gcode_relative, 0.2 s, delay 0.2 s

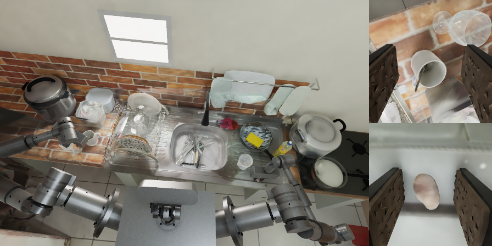R 289 -517 12, -1 -1 -100, 0 -100 1, 34. L 322 546 316, 13 32 -94, 32 88 34, 43. Camera -124 -40 1328, 51 1 -86, 6 -100 3

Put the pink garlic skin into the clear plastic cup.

T1 G91 G1 X-1.4 Y-1.1 Z1.8 A0.0 B0.0 C0.1 S34.2
T2 G91 G1 X0.0 Y0.0 Z0.0 A0.0 B0.0 C0.0 S44.0
